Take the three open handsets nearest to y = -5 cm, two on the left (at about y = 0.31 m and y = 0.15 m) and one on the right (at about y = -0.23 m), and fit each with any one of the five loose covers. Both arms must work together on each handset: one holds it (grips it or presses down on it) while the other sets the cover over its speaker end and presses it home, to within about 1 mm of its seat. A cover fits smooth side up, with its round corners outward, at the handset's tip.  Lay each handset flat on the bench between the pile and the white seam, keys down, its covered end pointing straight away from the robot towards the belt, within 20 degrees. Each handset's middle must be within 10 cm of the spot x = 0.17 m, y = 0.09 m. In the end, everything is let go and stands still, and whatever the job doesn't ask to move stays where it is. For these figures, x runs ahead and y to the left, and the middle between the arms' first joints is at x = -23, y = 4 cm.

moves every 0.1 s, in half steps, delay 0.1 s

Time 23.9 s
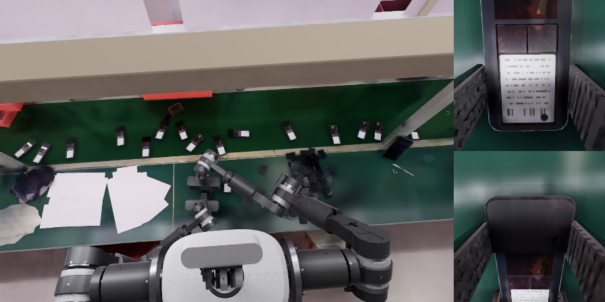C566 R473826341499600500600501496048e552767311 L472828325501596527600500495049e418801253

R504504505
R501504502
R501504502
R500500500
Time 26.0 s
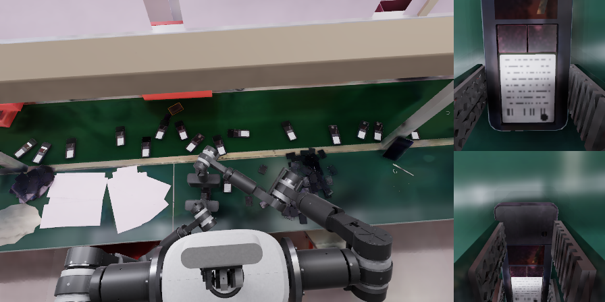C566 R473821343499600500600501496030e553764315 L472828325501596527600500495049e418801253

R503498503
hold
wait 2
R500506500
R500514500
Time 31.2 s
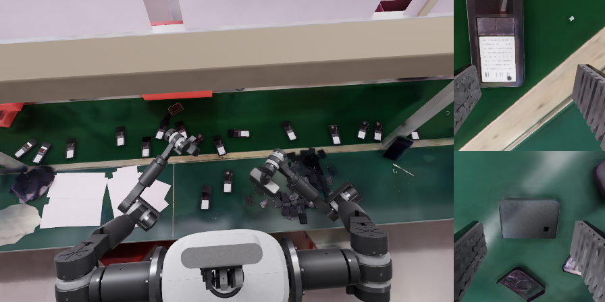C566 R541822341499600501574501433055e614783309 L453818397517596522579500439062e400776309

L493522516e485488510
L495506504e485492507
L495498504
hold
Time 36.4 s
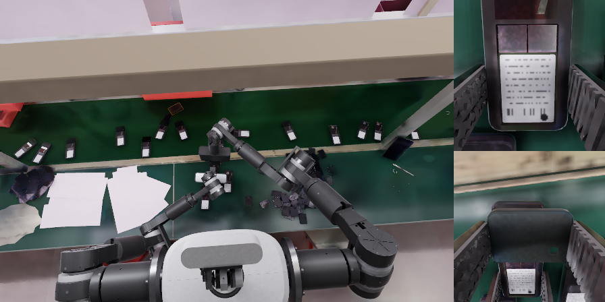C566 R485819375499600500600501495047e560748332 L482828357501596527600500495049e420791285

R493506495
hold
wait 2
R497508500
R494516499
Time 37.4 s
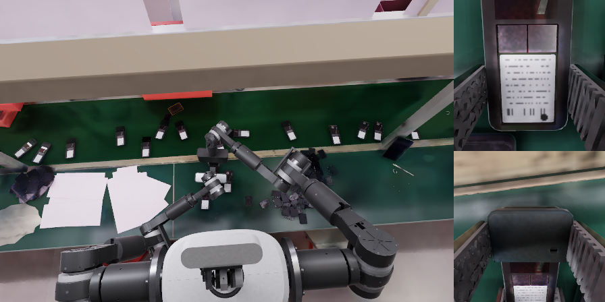C566 R482824375499600500600501495047e556747330 L482828357501596527600500495049e420791285

hold
hold
R500506500500498500490
R500512500
R502512499
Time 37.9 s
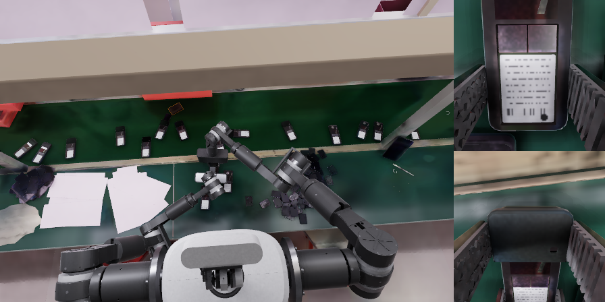C566 R482825375499600500600501495047e556748330 L482828357501596527600500495049e420791285

R502510499
R500510500
R500508500
R500506500
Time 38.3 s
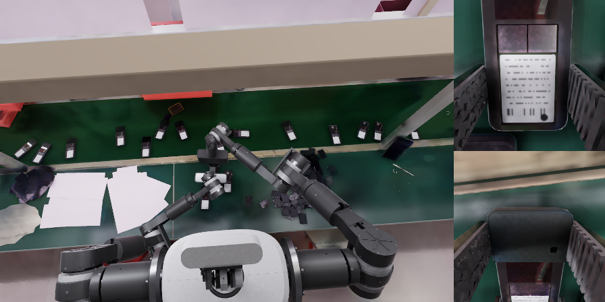C566 R482827375499600500600501496047e556748329 L482828357501596527600500495049e420791285

hold
R500502500
R502504499
R502504499
R500504500
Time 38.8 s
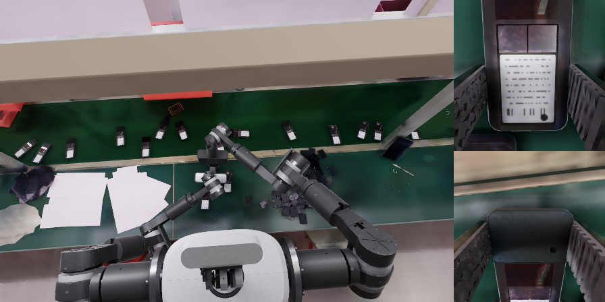C566 R482827375499600500600501496047e555748329 L482828357501596527600500495049e420791285

R500504500
R500500500
hold
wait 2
R500502500500500500514 L500500500500500500514
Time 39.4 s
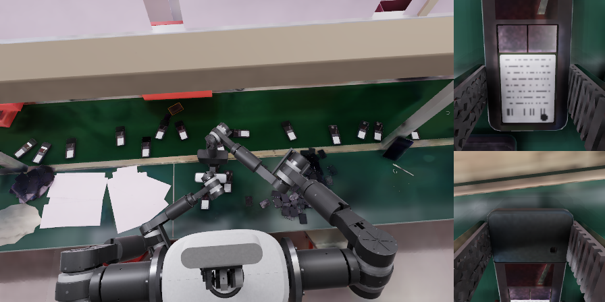C566 R482827375499600500600501495047e555748329 L482828357501596527600500495049e420791285

R500502500500500500510 L500500500500500500509
R500500500500500500506 L502500499500500500505
hold
hold
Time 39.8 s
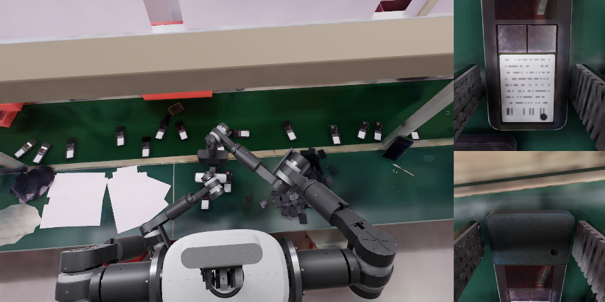C566 R482828375498600500600502495058e555748329 L482828357501596527600500495058e420791285

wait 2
R500476500 L500476500
R502450499 L500454500
R543450499500478500500 L532444482
R586460497501456502500 L560444463
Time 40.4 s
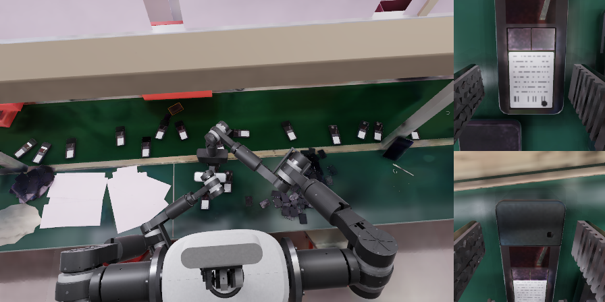C566 R483821374498600500600502499057e559749331 L482823356501596527600501495057e422790286

R618486499503446500500 L583466450500500500508
R630502497502440499500 L592488445500500500508
R634506496500440497504 L565514460
R634504496503440497500 L535530476
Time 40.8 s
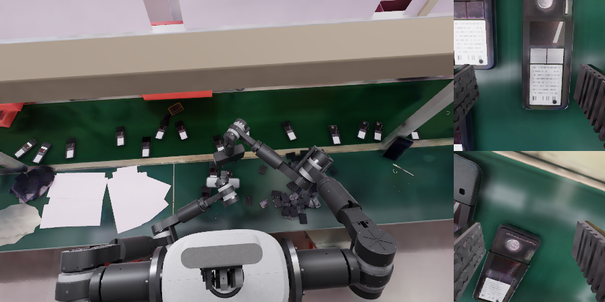C566 R505817373498600500591502541058e583755335 L498817347501596528600501495065e433787284

R634504496502440499500e631518496 L511524491
R637504494502442499500e629512490 L502508496
R629504493502444499500
R627504494500446497500
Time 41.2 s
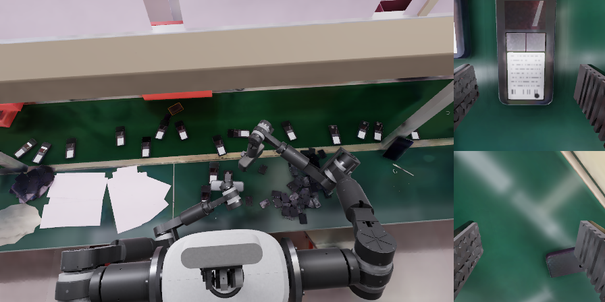C566 R531818371498600500563501578061e608757335 L500820345501596527600501495065e435788282

R586518497500466497500
R550534501502484499500
R518522500500494500500
R509508498
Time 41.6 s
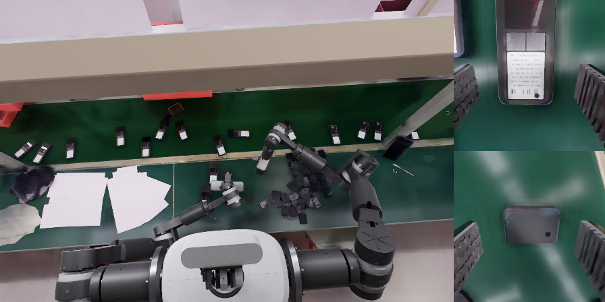C566 R546822370499600500543500590061e623756333 L500820345501596527600501495065e435788282

hold
hold
R500506500 L498508501
R500514500 L498516504
R502516499 L498520504
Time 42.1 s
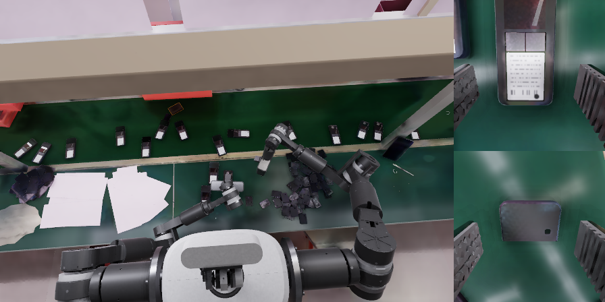C566 R546823370499600500544500590061e623756332 L501821345501596528600500495065e434788282

R502516499 L497520503
R500518497 L497520500
R499514498 L497514500
R499512498 L498512501
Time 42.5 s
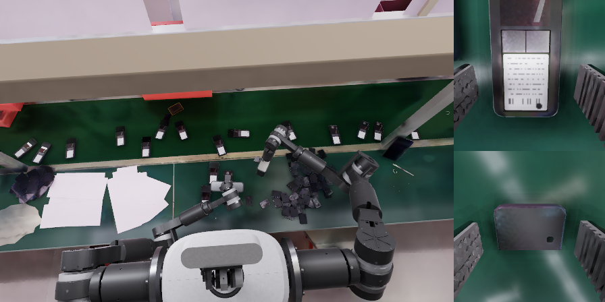C566 R546826370499600500544500590061e623758332 L500825346501596528600500495065e433788282

R500512500 L498514501
R502512499 L500514500
R500510500 L500512500
R500506500 L500506500
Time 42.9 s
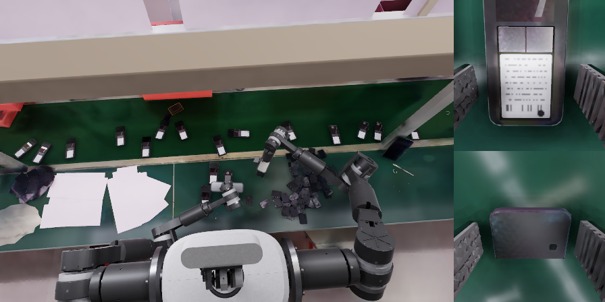C566 R546828370499600500544500590061e623759331 L500827346501596528600500495065e433789281

hold
hold
hold
R500500500500502500460 L500500500500502500460
R500500500500500500460 L500500500500502500460
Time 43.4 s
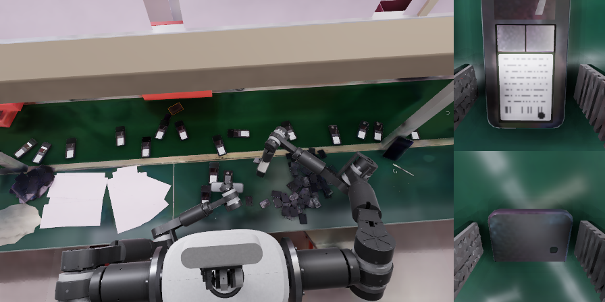C566 R546829370499600500544500590054e623759331 L500828346501596527600501495057e432789281

R499500498500500500460 L498500501500500500460
R500500500500500500460 L500500500500500500460
R500500500500500500460 L500500500500500500460
L500502500500500500460
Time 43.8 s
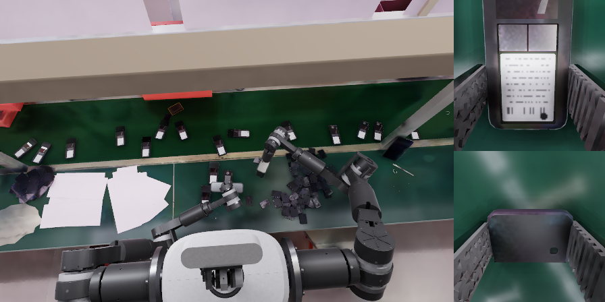C566 R546829370499600500544500590047e623759331 L500828346501596527600501495049e432789281

R500476500
R500452500
R474444500501522502490
R452444501503544500490
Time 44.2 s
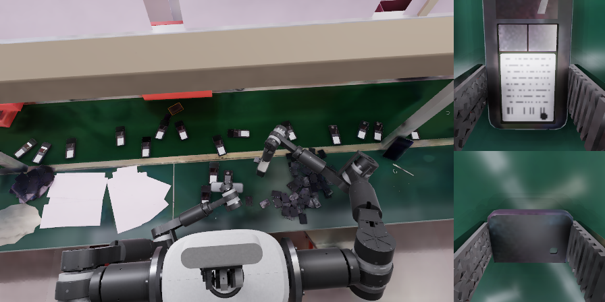C566 R546824369500600500547500588047e622758332 L500828346501596528600501495049e432789281

R431466497500556500490
R422488497501560502490
R418496495500562503490e413534489
R418500492498562501490e408534482
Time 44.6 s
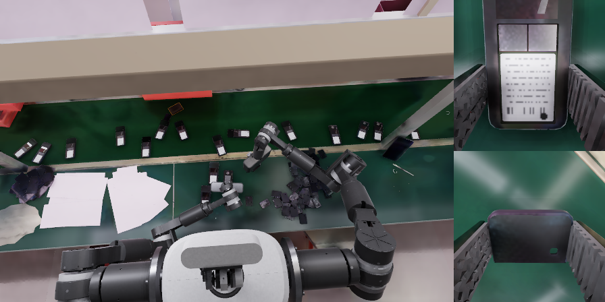C566 R533818370500600501580500560047e609759333 L500828346501596528600501495049e432789281

R409502487498562501490
R402500485498562501490 Le505502491
R391498478500556503490 Le507502489
R385498473500552503490
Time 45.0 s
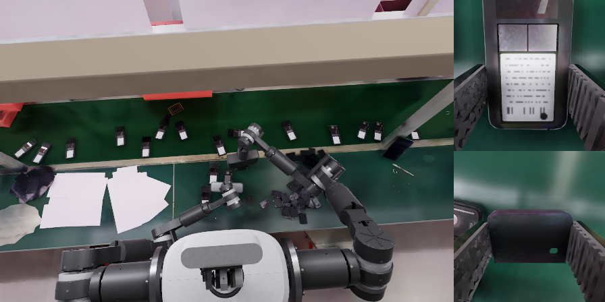C566 R516818368500600501599500516047e591764330 L500828346501596528600501495049e433789281

R417512478498532501490
R450524484498514501490
R482518494498506501490
R496506495
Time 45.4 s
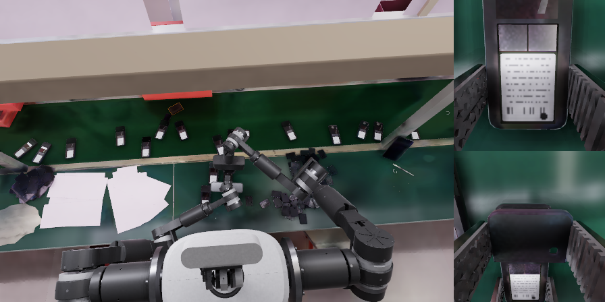C566 R502821365500600501600500495047e577765326 L500828346501596528600501495049e433789280

hold
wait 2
R497508500
R496516501
R497518500
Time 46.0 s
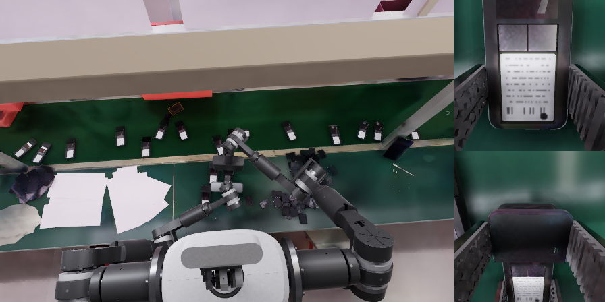C566 R501822364499600500600501494047e576765326 L500828346501596528600501495049e433789280

R497514500
R499508498
hold
hold
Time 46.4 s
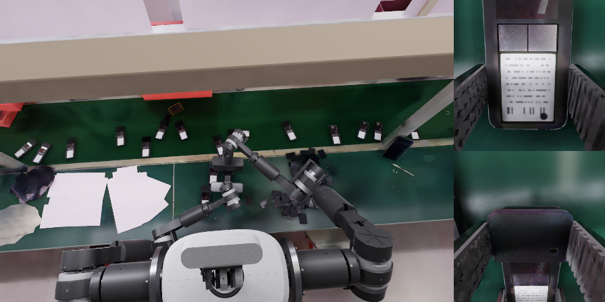C566 R501824364499600500600501494047e576766325 L500828346501596528600501495049e433789280

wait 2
R500506500502498499490
R500512500502496499490
R502512499
R500508500
